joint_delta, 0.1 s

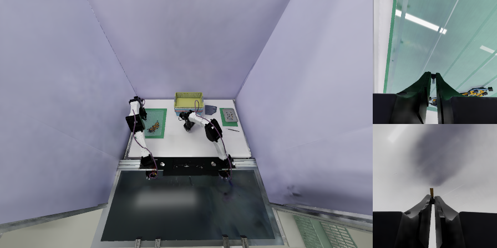R joints 41 130 108 -68 9 82, 316 -4 37, 12 -12 -99, -64 -77 2, 7. L joints 17 143 131 -71 -1 -7, 456 445 40, 11 6 -99, 41 -91 -1, 6. Camera -169 17 954, 52 -1 -85, -1 -100 1

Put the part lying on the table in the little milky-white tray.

R492490493496499493495 L495487490498501498496
